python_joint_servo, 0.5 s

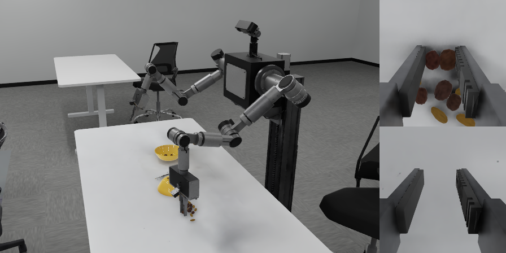R joints 145 -76 -89 -82 12 113 -3, 547 -388 153, 42 0 -91, -1 -100 0, 24. L joints -133 -104 72 -65 24 104 -2, 510 414 16, 1 1 -100, 21 -98 0, 21. Camera 940 1680 869, -32 -88 -34, -94 34 0
right.servo_j([2.536, -1.322, -1.546, -1.424, 0.215, 1.968, -0.057])
right.gripper.move(0.024)
left.servo_j([-2.325, -1.823, 1.248, -1.140, 0.413, 1.808, -0.031])
left.gripper.move(0.021)

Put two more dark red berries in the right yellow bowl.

right.gripper.move(0.025)
left.servo_j([-2.359, -1.833, 1.255, -1.194, 0.431, 1.893, -0.015])
left.gripper.move(0.017)
